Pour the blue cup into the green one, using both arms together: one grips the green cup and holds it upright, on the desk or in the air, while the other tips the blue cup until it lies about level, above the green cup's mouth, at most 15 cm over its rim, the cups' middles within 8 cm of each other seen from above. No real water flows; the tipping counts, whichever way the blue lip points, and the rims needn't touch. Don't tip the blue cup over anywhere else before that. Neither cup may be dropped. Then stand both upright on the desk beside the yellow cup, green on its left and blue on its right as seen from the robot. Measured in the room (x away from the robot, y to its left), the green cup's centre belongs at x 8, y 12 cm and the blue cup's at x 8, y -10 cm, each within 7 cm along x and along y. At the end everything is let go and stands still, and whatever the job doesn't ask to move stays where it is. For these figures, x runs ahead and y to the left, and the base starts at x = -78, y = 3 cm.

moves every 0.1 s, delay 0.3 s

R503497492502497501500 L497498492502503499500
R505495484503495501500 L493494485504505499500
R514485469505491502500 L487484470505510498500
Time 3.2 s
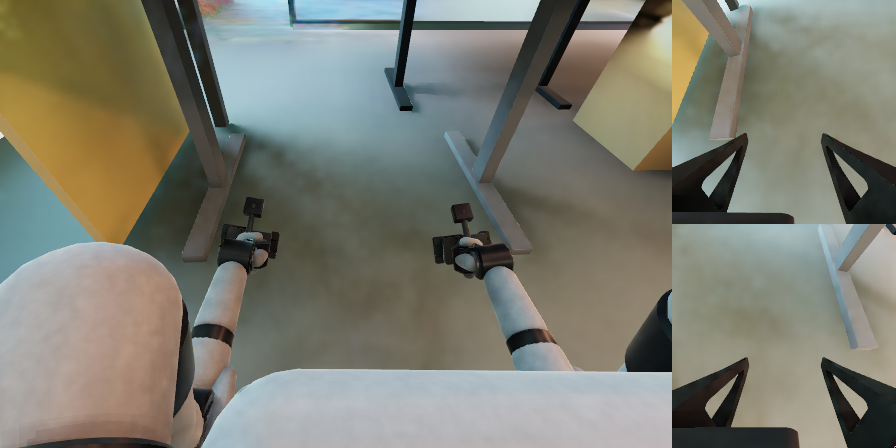C546 R586658383510567574599483502089e578605264 L450655386489564576598521497089e458605266

R517476458506488504500 L481474460507512497500
R519466455507486503500 L479465458508514498500
R515467455506486503500 L483466457506514497500
R512466457506486505500 L487464459506514496500
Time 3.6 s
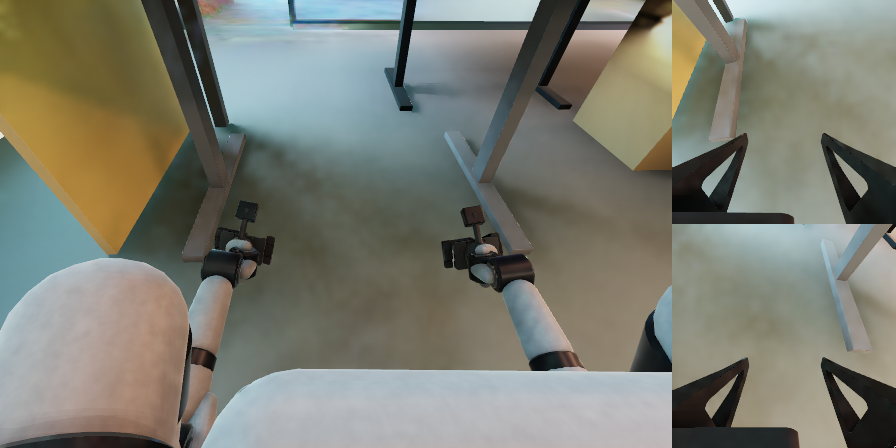C546 R590649374500560580598485511089e584605252 L447647377501558582598517487089e452605254

R512465458505487506500 L487462461506514496500
R510464459505487506500 L490463461505514495500
R508463460505486506500 L490462461505514495500
R508463461504487507500 L490460462504514494500
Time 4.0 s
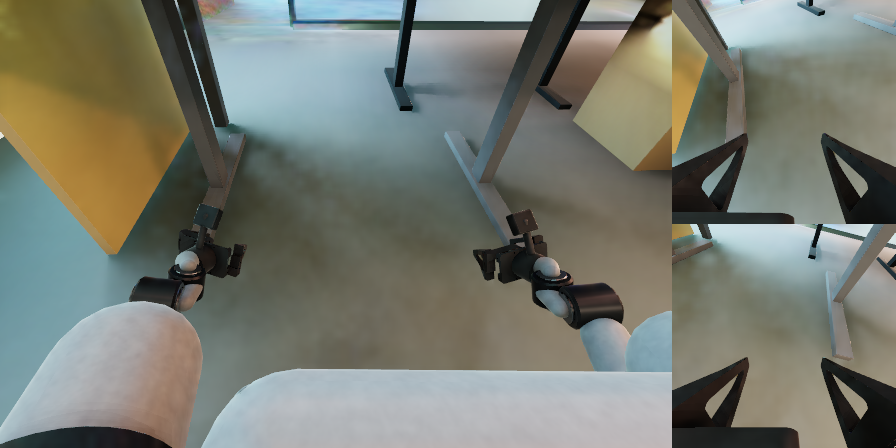C546 R598632358482550585596488527089e593602231 L441631362521549585595512470089e443602234

R509462462503487507500 L490460463504513494500
R508458464504487507500 L491458466504513494500
R510457465504488507500 L491457466504513494500
R508456468503489508500 L490455469503511494500
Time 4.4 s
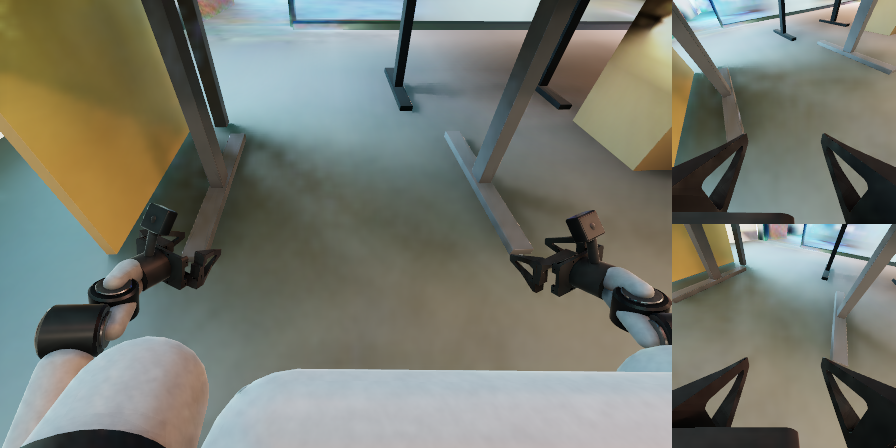C546 R603615343463542583590493544089e594598218 L436615347540541582588506453089e441599222

R509455470503490508500 L489454470503510494500
R507465480501494506500 L492464480501507496500
R504475490500497504500e497504508 L493475490500503498500
R498487497500498502500e497505508 L498488497e502503506
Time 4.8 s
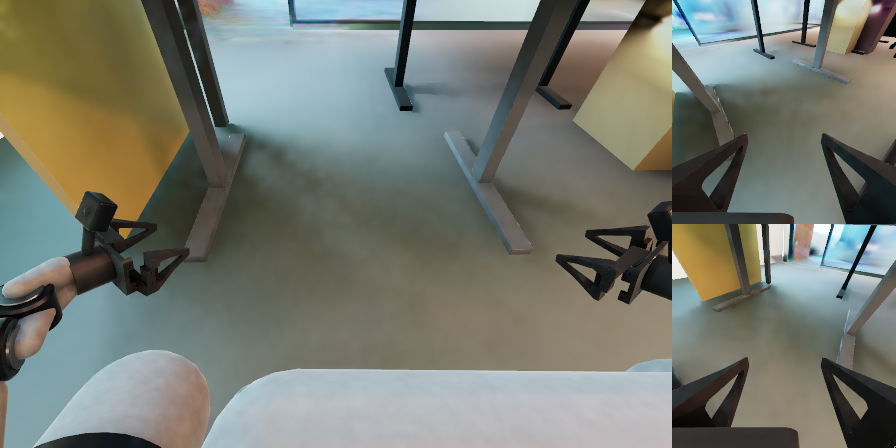C546 R607595330446533577581496558089e593596214 L433595334558532575578502438089e441596217

R500493500 L496493500e503504505
L497498500
L497499500
L498499500
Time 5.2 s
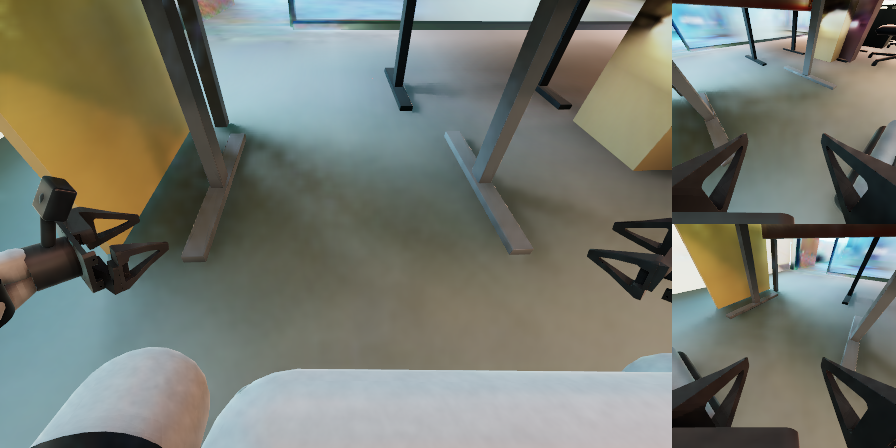C546 R608589327443531576580499560089e592596214 L432589332561531573577500436089e441596217

L498500500
hold
hold
hold
R500493500e501493501 L499493500e501494500
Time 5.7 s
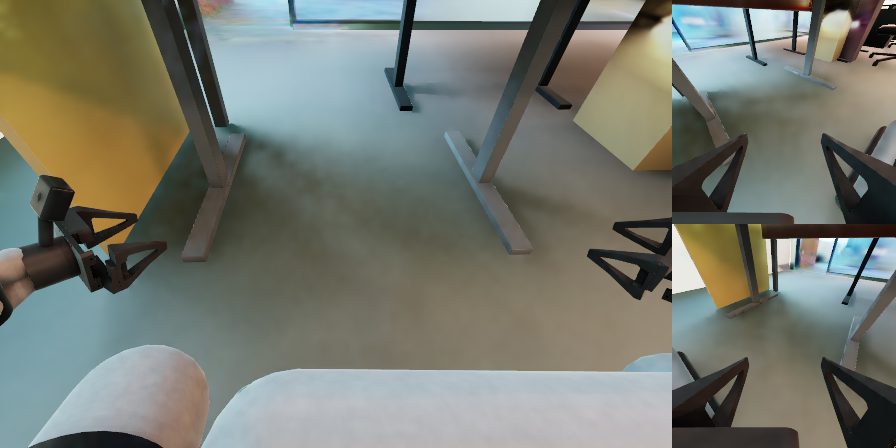C546 R608589327444531576580499560089e592596214 L432589332561531573577500436089e441596218

R500486500e501486501 L499486500e501487500
R500481501e500480501 L500480500e502480500
R499478501e499476501 L502477501e502475500
R500476501e499475501 L502476501e501475500
R500475500e500476501 L502477501e501477500
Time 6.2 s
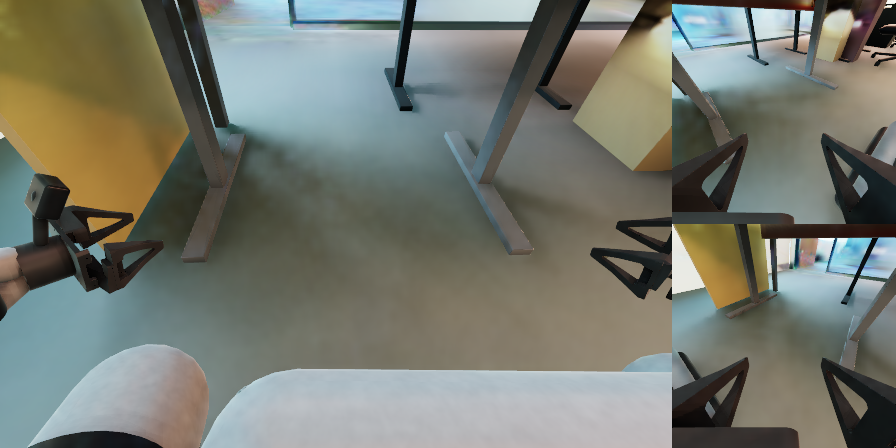C546 R608589327444532576580500559089e592596214 L431589331560531573577500437089e441596218

R500476500e500477501 L502477500e501478499
R500477500e501478501 L502478500e501478499
R500477501e501478501 L502478500e500478499
R499478501e500477501 L501478501e501477499
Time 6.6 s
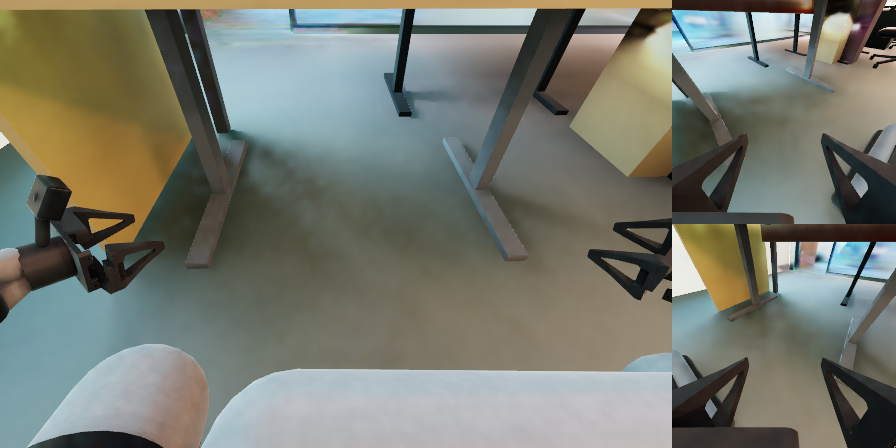C546 R608589327444532576580500559089e592596215 L431589331560531573577499437089e441597218

R499477501e499474501 L501477501e502474500
R500476501e499475501 L502477501e501475499
R501476500e500476501 L502477500e501477499
R500477500e499477501 L501478500e502477499
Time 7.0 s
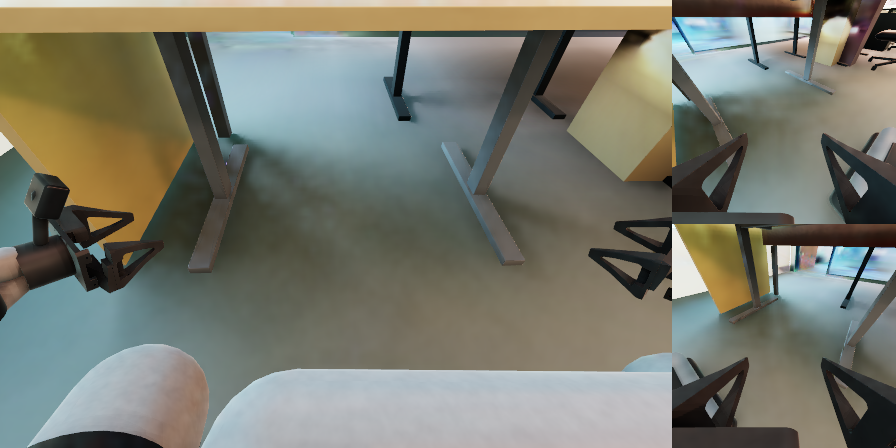C546 R608589327444532576580500560089e592597215 L431589332560531573577499437089e441597218

R500477501e499474501 L501477500e502475499
R500476501e500475501 L501477501e501475499
R500476501e500476501 L502477501e501477499
R500478500e499476501 L501478500e502476499
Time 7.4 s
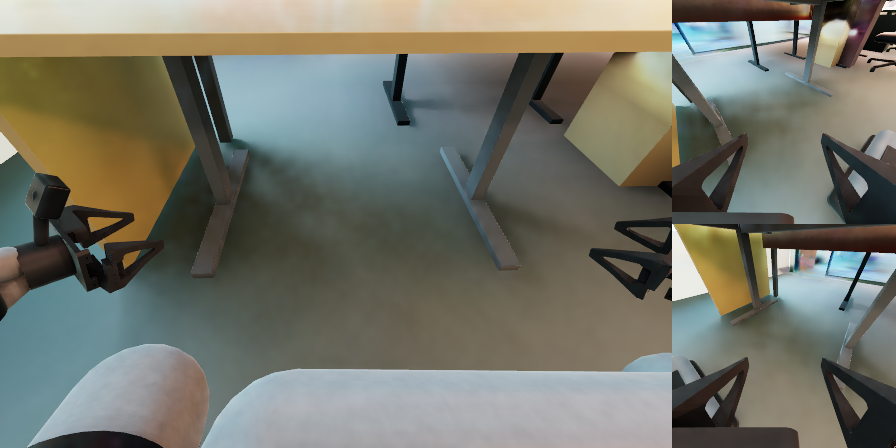C546 R608589327444532576580500559089e592597215 L431589331560531573577500437089e441597218

R500477500e498474500 L501477500e503474499
R500476501e499475500 L501477500e502475499
R500477501e500476500 L502478501e501477499
R500478500e499477501 L501479501e502477499
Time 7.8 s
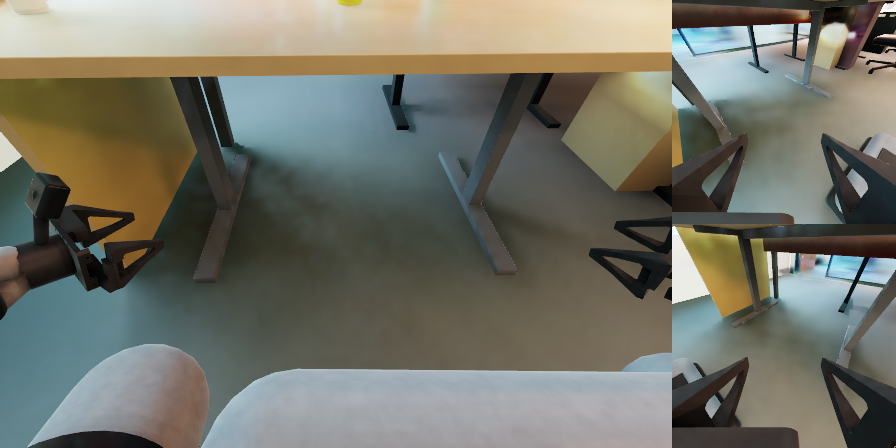C546 R608589327444532576580500559089e592596215 L431589331560531573577500437089e441597218

R501477500e498475500 L501477500e502474499
R500476501e499475500 L501477500e501475499
R500476501e500476501 L501477500e501477499
R500478501e499476500 L501478501e502477499
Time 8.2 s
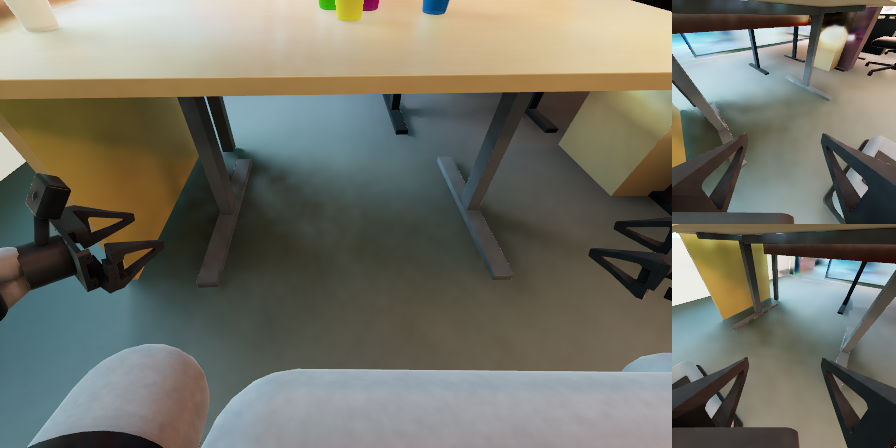C546 R609589327444532576581500559089e592596215 L431589332560531573577499436089e441597218

R500477500e498475500 L501477501e502474499
R501477500e499475500 L501477500e502475499
R501477500e500477500 L501477500e501477499
R500478501e499476501 L501479500e502477499
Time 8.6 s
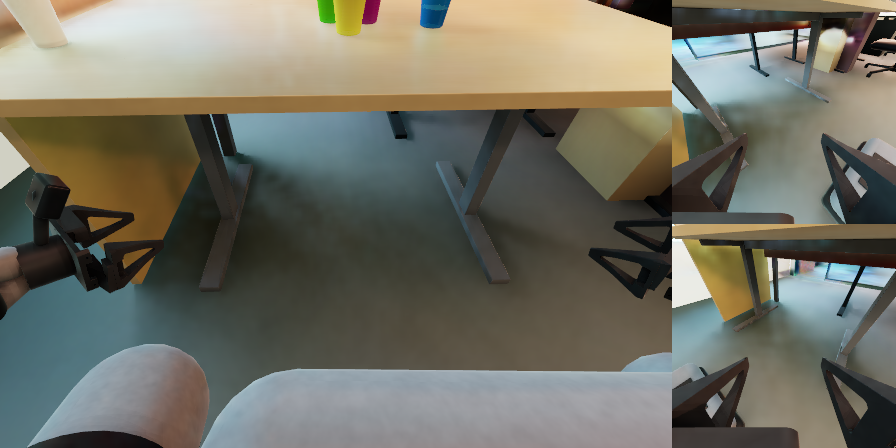C546 R608589327444532576580500560089e592596215 L431589332561531573577499436089e441597218

R500477501e498475501 L501478501e502474499
R500477500e499475500 L502477501e502475499
R501476500e500476500 L501477500e501477499
R500478500e499476500 L501478500e502477499
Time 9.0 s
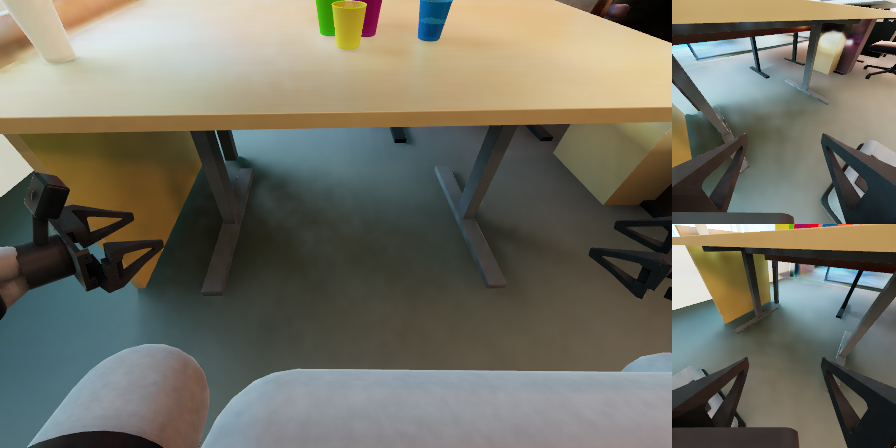C546 R608589327444532576580500560089e592596215 L431589332560531573577499436089e441597218

R500477501e498475501 L501477501e502474499
R500477501e499475500 L501477501e501475499
R500476500e500476500 L501477500e501477499
R500478500e499476500 L501478500e502477499
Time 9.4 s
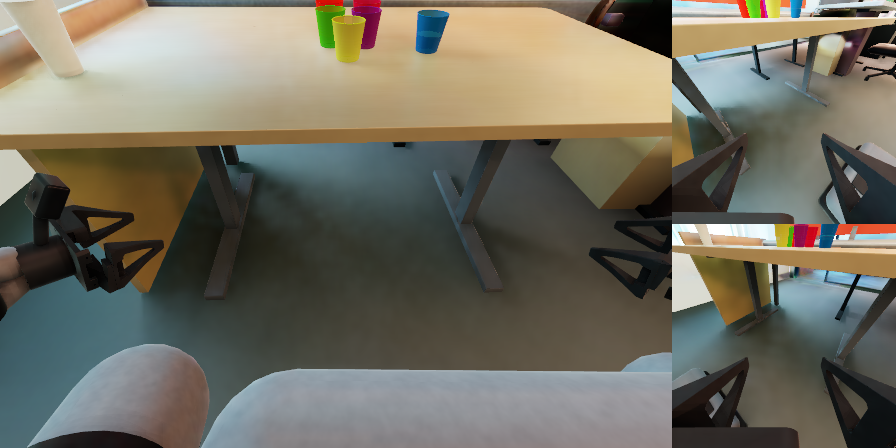C546 R608589327444532576580500559089e592596215 L431589331560531573577499437089e441597218

R500478500e498475500 L501477500e502475499
R501477500e499475500 L501477500e502475499
R500477500e500476500 L502478501e501477499
R500478500e500477500 L502478501e501477499
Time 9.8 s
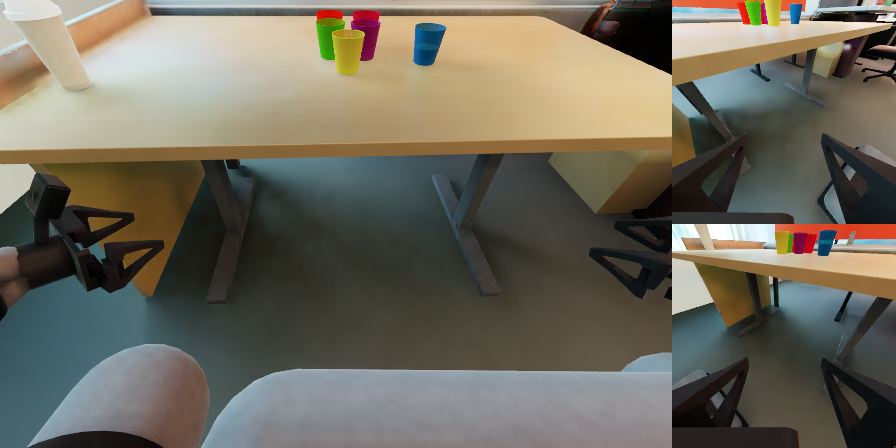C546 R608589327444532576580500560089e592597215 L431589331560531573577500437089e441597218

R500479501e499477501 L502478500e501477499
R500478501e498475501 L501477500e502474499
R501477500e499475500 L501477501e501475499
R501476500e500476500 L502478501e501477499
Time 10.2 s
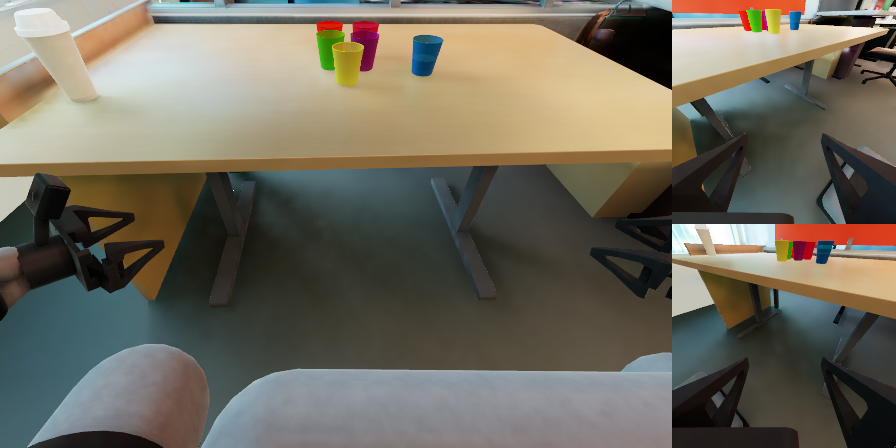C546 R608589327444532576580499560089e592596215 L431589331561531573577499436089e441597218

R500478500e499476500 L501479500e502477499
R500478500e498474500 L501477500e503475499
R501477500e499475500 L501477500e502475499
R501477500e500476500 L502477500e501476499
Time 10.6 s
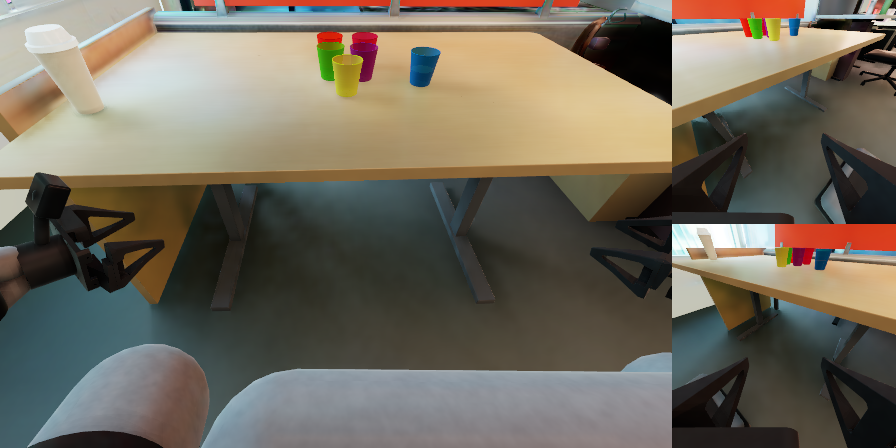C546 R608588327443531576580499560089e592596215 L431589331561531573577500436089e441597218

R500478501e499477501 L501478501e501476499
R500478501e498475501 L501477501e502474499
R501477500e499475500 L501477501e501475499
R501476500e500476500 L501477500e501477499
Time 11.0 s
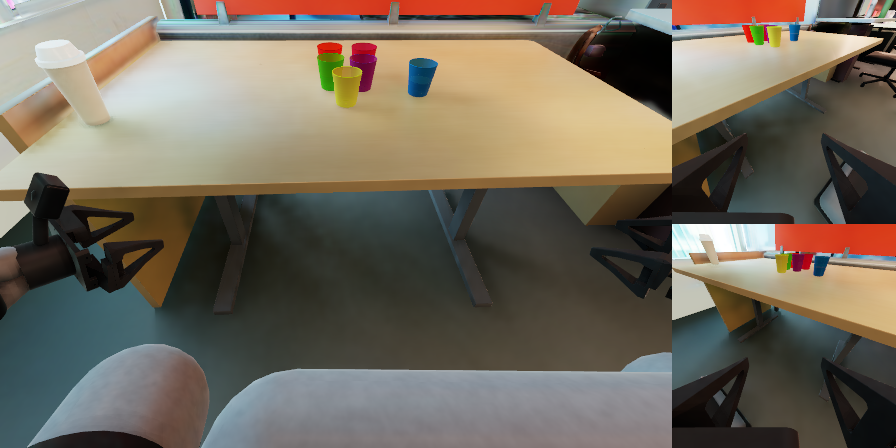C546 R608589327444532576580499560089e592596215 L431589331561531573577500436089e441597218

R500478500e500476500 L501478500e502477499
R500478500e498475500 L501478500e503475499
R501477500e499475500 L501477501e502475499
R501483500e500483500 L502483501e501483499
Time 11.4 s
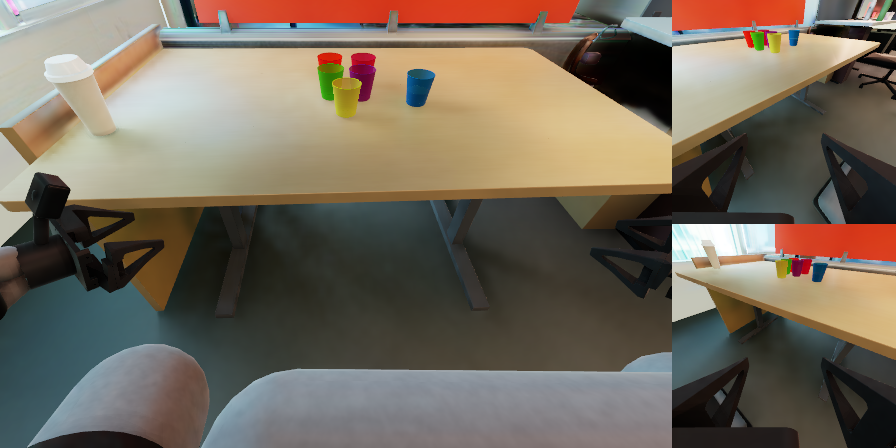C546 R608588327443531576580499560089e592596215 L431589331561531573577500436089e441596218

R500491500e501490500 L502490500e500490499
R500497500e500496500 L501497500e500496499
Re500498500 L501498500e500498499
Re501498500 L501498501e500498499
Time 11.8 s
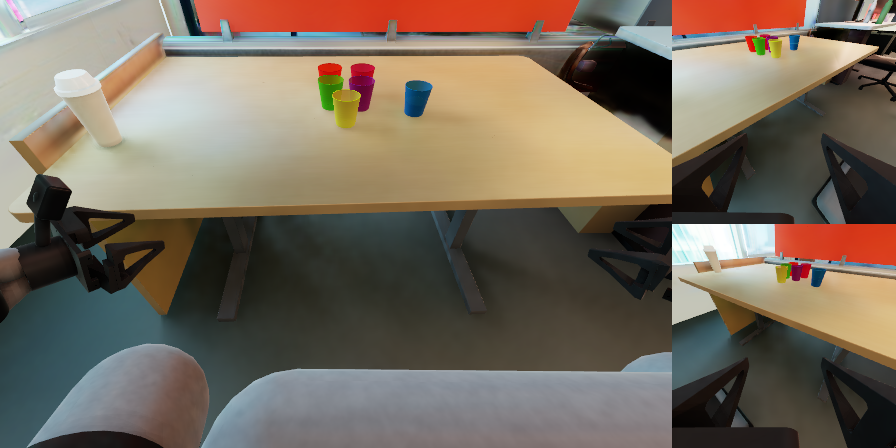C546 R608589327444532576580499559089e592597215 L431589332560531573577499437089e441597218

Re501498500 L502498500e500498499
hold
hold
hold
hold
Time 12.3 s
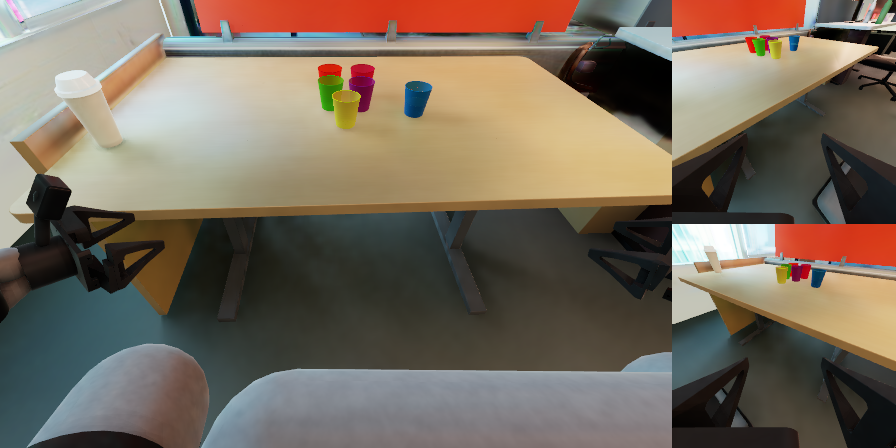C546 R608589327444531576580499560089e592596215 L431589332560531573577500436089e441597219

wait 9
B505500499
B510500499
B515500499
B519500500
B520500500
B520500500
B520500500
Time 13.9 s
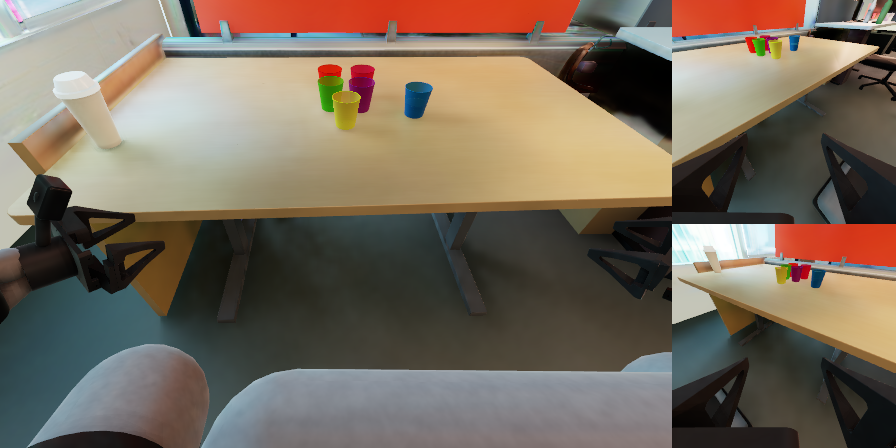C546 R608589327444531576580499560089e592596215 L431589331560531573577500436089e442597218

B519500500
B519500500
B519500500
B520500500
